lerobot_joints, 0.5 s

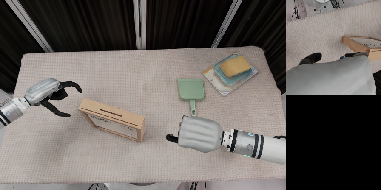R joints 70 -53 -22 -98 -111 70 -10, 333 -106 243, 6 27 -96, 22 93 28, 55, tips 7 87 129, 0 134 146, -7 86 89, -22 89 75, -39 89 66. L joints -49 -74 10 -41 109 74 -85, 457 245 218, -25 -75 -62, 95 -32 1, 80, tips -31 77 135, -25 145 147, -5 80 81, 14 85 86, 29 89 67. Camera 212 4 871, 39 1 -92, 0 -100 -1
{"right_j1.pos": 69.7, "right_j2.pos": -53.3, "right_j3.pos": -22.2, "right_j4.pos": -97.8, "right_j5.pos": -111.0, "right_j6.pos": 70.4, "right_j7.pos": -9.9, "right_grip.pos": 52, "right_thumb_x.pos": 7.3, "right_thumb_y.pos": 86.6, "right_thumb_z.pos": 129.2, "right_index_x.pos": -0.1, "right_index_y.pos": 133.6, "right_index_z.pos": 146.3, "right_middle_x.pos": -7.3, "right_middle_y.pos": 85.8, "right_middle_z.pos": 88.7, "right_ring_x.pos": -21.6, "right_ring_y.pos": 89.3, "right_ring_z.pos": 74.7, "right_little_x.pos": -38.9, "right_little_y.pos": 89.1, "right_little_z.pos": 66.0, "left_j1.pos": -48.5, "left_j2.pos": -74.4, "left_j3.pos": 10.3, "left_j4.pos": -41.1, "left_j5.pos": 108.9, "left_j6.pos": 73.6, "left_j7.pos": -84.5, "left_grip.pos": 76, "left_thumb_x.pos": -30.8, "left_thumb_y.pos": 76.8, "left_thumb_z.pos": 135.5, "left_index_x.pos": -25.4, "left_index_y.pos": 145.1, "left_index_z.pos": 146.5, "left_middle_x.pos": -5.3, "left_middle_y.pos": 79.5, "left_middle_z.pos": 81.2, "left_ring_x.pos": 13.8, "left_ring_y.pos": 84.9, "left_ring_z.pos": 85.6, "left_little_x.pos": 28.6, "left_little_y.pos": 88.9, "left_little_z.pos": 67.0}

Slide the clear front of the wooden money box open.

{"right_j1.pos": 69.7, "right_j2.pos": -53.2, "right_j3.pos": -22.2, "right_j4.pos": -97.9, "right_j5.pos": -110.9, "right_j6.pos": 70.4, "right_j7.pos": -10.0, "right_grip.pos": 50, "right_thumb_x.pos": 7.3, "right_thumb_y.pos": 86.5, "right_thumb_z.pos": 129.2, "right_index_x.pos": -0.1, "right_index_y.pos": 133.6, "right_index_z.pos": 146.3, "right_middle_x.pos": -7.3, "right_middle_y.pos": 85.8, "right_middle_z.pos": 88.7, "right_ring_x.pos": -21.6, "right_ring_y.pos": 89.3, "right_ring_z.pos": 74.7, "right_little_x.pos": -38.9, "right_little_y.pos": 89.1, "right_little_z.pos": 66.0, "left_j1.pos": -49.5, "left_j2.pos": -74.9, "left_j3.pos": 8.6, "left_j4.pos": -51.7, "left_j5.pos": 106.3, "left_j6.pos": 66.9, "left_j7.pos": -73.2, "left_grip.pos": 78, "left_thumb_x.pos": -30.7, "left_thumb_y.pos": 77.6, "left_thumb_z.pos": 135.0, "left_index_x.pos": -25.4, "left_index_y.pos": 145.1, "left_index_z.pos": 146.5, "left_middle_x.pos": -5.3, "left_middle_y.pos": 79.5, "left_middle_z.pos": 81.2, "left_ring_x.pos": 13.8, "left_ring_y.pos": 84.9, "left_ring_z.pos": 85.6, "left_little_x.pos": 28.6, "left_little_y.pos": 88.9, "left_little_z.pos": 67.0}
